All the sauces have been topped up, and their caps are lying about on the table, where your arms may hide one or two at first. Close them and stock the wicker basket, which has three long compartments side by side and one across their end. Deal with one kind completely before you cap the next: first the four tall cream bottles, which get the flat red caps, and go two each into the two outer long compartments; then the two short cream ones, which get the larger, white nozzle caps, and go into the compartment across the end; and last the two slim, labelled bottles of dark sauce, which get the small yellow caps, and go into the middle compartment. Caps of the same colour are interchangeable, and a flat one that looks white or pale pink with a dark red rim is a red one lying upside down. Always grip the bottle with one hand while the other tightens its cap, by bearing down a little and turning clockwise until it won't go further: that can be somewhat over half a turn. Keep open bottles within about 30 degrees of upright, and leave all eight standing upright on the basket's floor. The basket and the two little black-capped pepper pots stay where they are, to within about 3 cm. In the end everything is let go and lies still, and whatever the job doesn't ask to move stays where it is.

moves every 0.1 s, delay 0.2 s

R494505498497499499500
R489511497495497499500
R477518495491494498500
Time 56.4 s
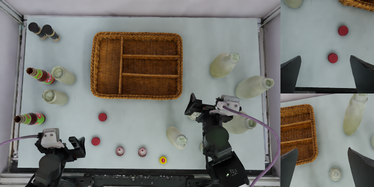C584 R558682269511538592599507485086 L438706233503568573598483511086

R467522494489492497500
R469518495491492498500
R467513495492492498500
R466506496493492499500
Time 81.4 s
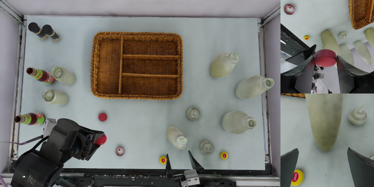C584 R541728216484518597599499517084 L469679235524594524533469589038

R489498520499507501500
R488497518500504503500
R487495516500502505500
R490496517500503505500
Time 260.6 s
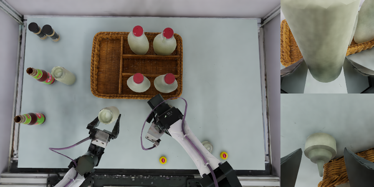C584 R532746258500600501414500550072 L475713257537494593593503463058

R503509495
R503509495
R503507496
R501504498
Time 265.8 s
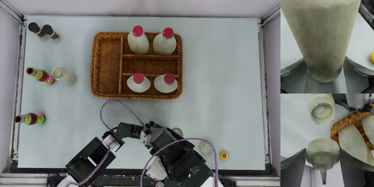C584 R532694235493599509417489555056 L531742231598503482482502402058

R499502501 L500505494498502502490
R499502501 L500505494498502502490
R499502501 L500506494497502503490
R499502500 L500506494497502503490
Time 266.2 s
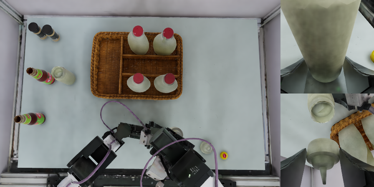C584 R532694235493599509417489555056 L530742231598503482482502402058

L500506494497502503490
L500506495497501503490
L499506496497501503490
L499504498
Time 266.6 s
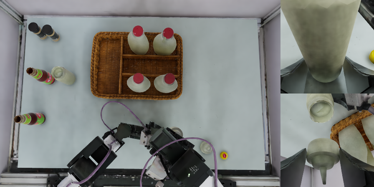C584 R532695235493599509417489555056 L531743230598503481481502402058

L499503500
L499502500
hold
L499502500
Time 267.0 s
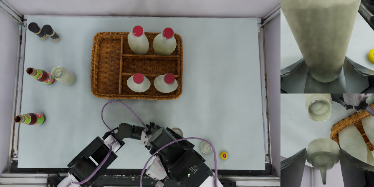C584 R532695235493599509417490555056 L531743229598504480480500402058

L499502500
L499502500
hold
L499502500
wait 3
R498504495498500498490
R495507490496500497490
R490511486495500496490
R488514485494500496490
R490517486494501496490
R493520488494501496490
R496523491495502497490
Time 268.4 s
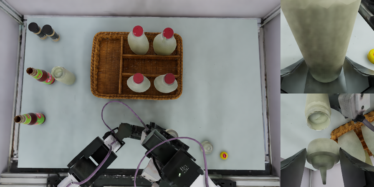C584 R527698232497600505416495554056 L531743229598505480480500402058

R497523494497501499490
R497516496
R497512498
R496509498
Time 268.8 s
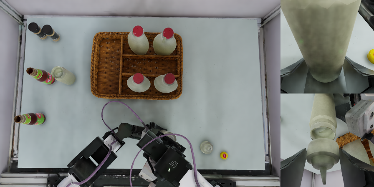C584 R528706229503600500416502555056 L531743229598505480480500402058

R497508498
R497505498
R498501498
R499502500
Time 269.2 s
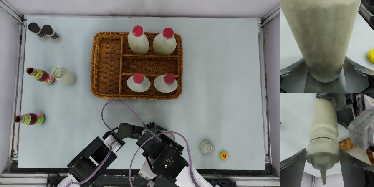C584 R527710229502600498416503554056 L531743229598505480480500402058

R499500501
R499499501502501502490
R499499501502501502490
R499499501502501502490
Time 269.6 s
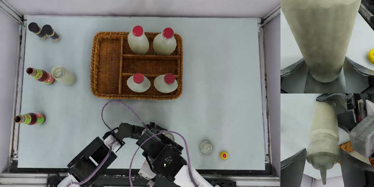C584 R527713229502600498416503555056 L531743229598505480480500402058

R499501500502501502490
R499501500
hold
hold
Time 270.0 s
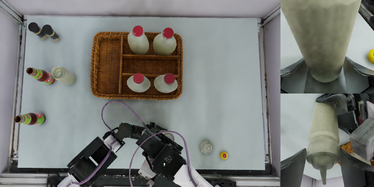C584 R527714229502600498417503556056 L531743229598505480480500402058

hold
hold
hold
hold
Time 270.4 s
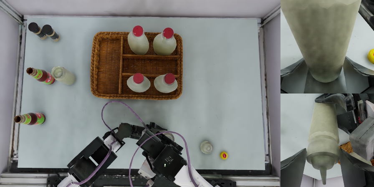C584 R527714229501600499417502556056 L531743229598505480480500402058

hold
hold
R500504500500499500508
R500509500
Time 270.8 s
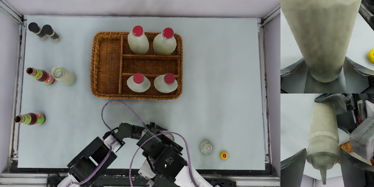C584 R527714229501600499417501556056 L531743229598505480480500402058

R500509500
R500509500499523499500
R501508499498547499500
R501508499497567499500
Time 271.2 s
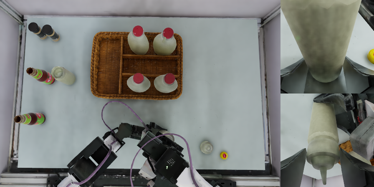C584 R527714229499600501421498562056 L531743229598505480480500402058

R500506499496579499500
R499503499496569499508
R499503499496558499500
R499503498496562499500
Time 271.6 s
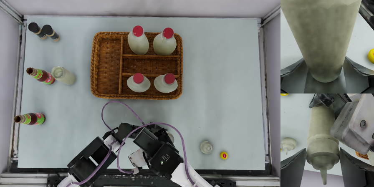C584 R527715229499600503465497594056 L531744229598505480480501402058

R500503498496571500500
R500503498495581500500
R500503497495586500500
R500503497494573500500
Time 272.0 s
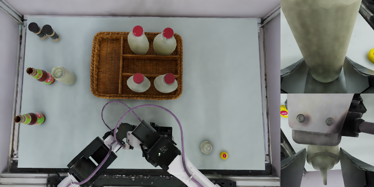C584 R526715230499600504532497595056 L531744229598505480480501402058

R500502498494559499500
R500502497494561499500
R499502497494571499500
R499502497494582500500
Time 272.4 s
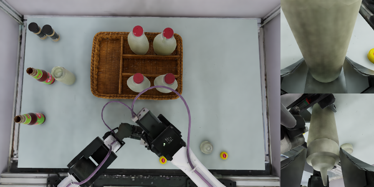C584 R527716230499600503575498567056 L531744229598505480480501402058

R499502497495588500500
R500502496495575500500
R500499497497561500500
R499498499498564501500
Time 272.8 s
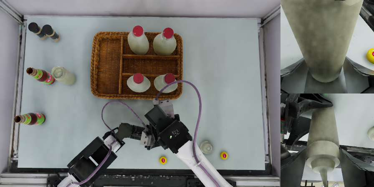C584 R528717230501600501600499502056 L531744228598505479479500402058

R499497500498572501500
R499496500499581501500
R500496502499589501500
R502496503500576500500
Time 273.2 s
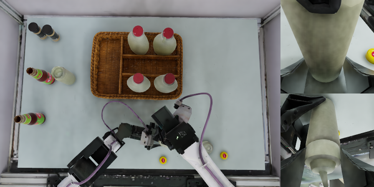C584 R527717228501600498584499447056 L531743228598505479479499402058

R504495503500561500500
R505496504500542499500
R505496503499527499500
R505496502499516499500
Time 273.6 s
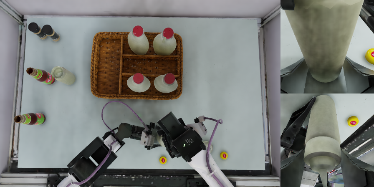C584 R527717228499600499539499408056 L531744228598505479479499402058

R505497502500509499500
R504497502500506499500
R504497502500505499500
R504496501500504499500
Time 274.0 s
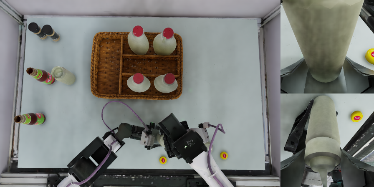C584 R527717228499600498529498404055 L531744228598505479479499402058

R504497501500503499500
R504497501
R503497501
R503497501
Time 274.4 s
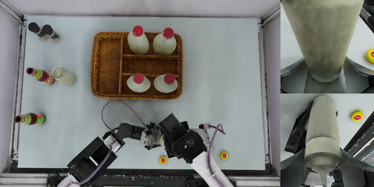C584 R527717229500600498528498404055 L531744228598505479479499402058

R503497501
R503497501
R502497501
R502497500
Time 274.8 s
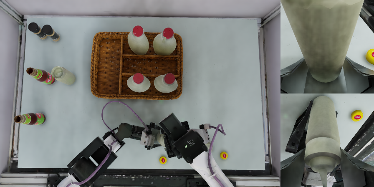C584 R527717229500600498526498404055 L531744229598505480480499402058

R501497500
R501497500
R501497500
R501497501
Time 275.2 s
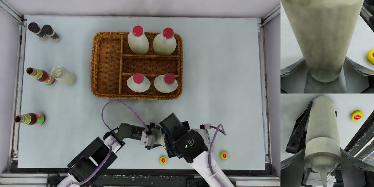C584 R527717229500600497526498403055 L531744229598505480480499402058

R500498501
R500498501
R499498501
R499498501
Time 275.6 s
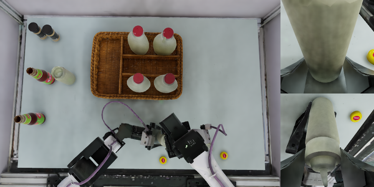C584 R528717229501600497526497403055 L531744229598505480480500402058

R498498501
R498499501
R498499501
R498499501
R498499501
R498500501501500502516
R498500501501500502516
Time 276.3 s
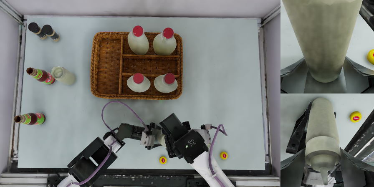C584 R528716229501600498526497403055 L531743229598505480480500402058

R498502500500499501512
R497508498
R497511498497498499500
R497510498497499499500
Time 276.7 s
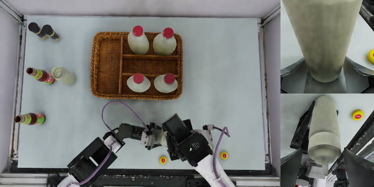C584 R529713229499600501525501403070 L531743229598505480480500402058

R497500498 L499500499500500500528
R497488498 L499500499500500500528
R501481501 L499499499500500499525
R504477502 L502492501503500496500
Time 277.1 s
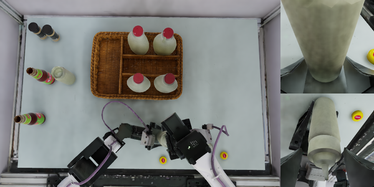C584 R528714230500600499525499403070 L530746228598507480480496402083

R507480496497498499500 L502492502503500497500
R508481493496497498500 L502492502503500497500
R509479494497492498500 L501491501501500499500
R509478497500488499500 L500489500499500502500
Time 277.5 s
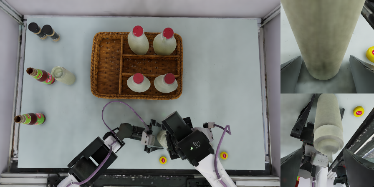C584 R528707231499600501527501404071 L530746228598507480480497402084

R521481500502483500500 L500478500499500504500
R533486503503479499500 L500467499499500506500
R544489498504475499500 L502454500501500506500
R548486491506472500500 L503448500502500506500
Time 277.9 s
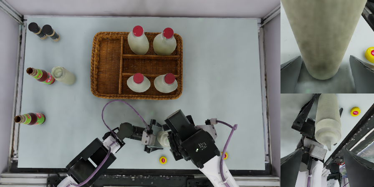C584 R533702233498600502540502409071 L530741228597510480480494402084

R535488487505477500500 L503464499502500505500
R532493482504478499500 L504471500502500504500
R528498483502480498500 L506476502503500502500
R529502483501482498500 L508473502504500501500
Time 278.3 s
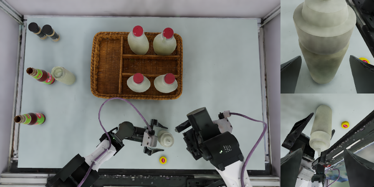C584 R543698232496600508556509418071 L529731228597514481481494402084

R523500487501487498500 L509469503506501498500
R518499487502489499500 L510470502506501497500
R515500488501491499500 L509476501506501497500
R516501489501492499500 L508480500505501497500
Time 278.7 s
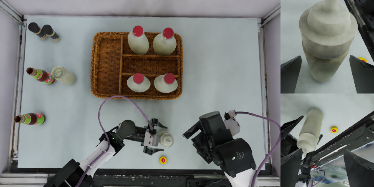C584 R550697229496599510568510427071 L529729229597518481482493402084

R515501490501494500500 L508479500505501496500
R513501491500494500500 L509477500506502495500
R509501492500496500500 L508478500505502495500
R508501492500496500500 L506484500504501497500
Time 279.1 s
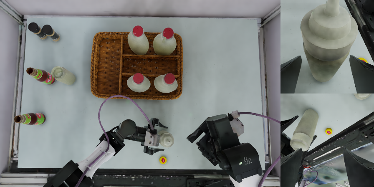C584 R554697227496599512572511431071 L530727229597517481482495402084

R508501491500496500500 L502493500
R508501491
R506501492 L499504500
R504502493 L500503500
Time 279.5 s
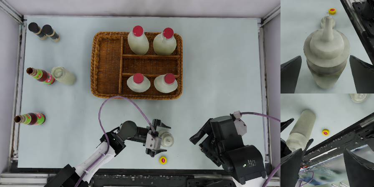C584 R556696227496599512574511433071 L532723229597515481481498402084

R502503494 L500503500
R502503494 L500502500
R502503494 L500502500
R502503494 L500502500
